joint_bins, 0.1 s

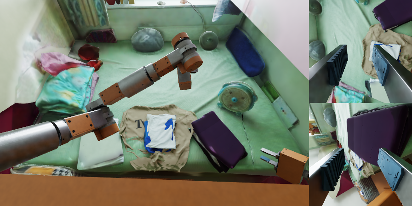R joints 113 -79 12 -59 16 111 -37, 344 -577 216, 66 57 -49, -44 -23 -87, 46. L joints -140 -120 147 -71 -10 96 20, 565 -116 562, 46 -21 -86, -89 -10 -45, 35. Torso joints 146. Base. Camera 61 0 1022, 61 2 -79, 3 -100 -1

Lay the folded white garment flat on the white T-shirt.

128 128 128 128 128 128 128 134 129 128 128 129 129 126 126 101 128 128 128 128
